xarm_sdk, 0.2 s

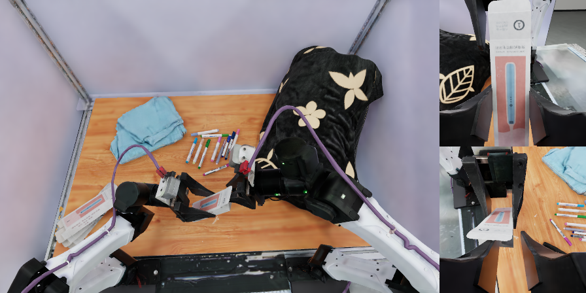R 159 -10 333, 12 90 -43, 99 -15 -4, 28. L 143 30 273, -16 -98 14, -99 16 3, 48. Camera -34 21 902, 49 -2 -87, -2 -100 1
right.set_servo_cartesian([159.4, -10.3, 333.0, -174.2, -64.5, 76.0])
right.set_gripper_position(271)
left.set_servo_cartesian([143.5, 29.7, 272.7, 10.8, -81.6, 69.9])
left.set_gripper_position(461)

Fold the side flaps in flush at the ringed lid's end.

right.set_servo_cartesian([159.7, -13.2, 337.8, -176.3, -64.3, 77.7])
right.set_gripper_position(275)
left.set_servo_cartesian([143.5, 29.8, 272.8, 10.5, -81.6, 70.2])
left.set_gripper_position(357)
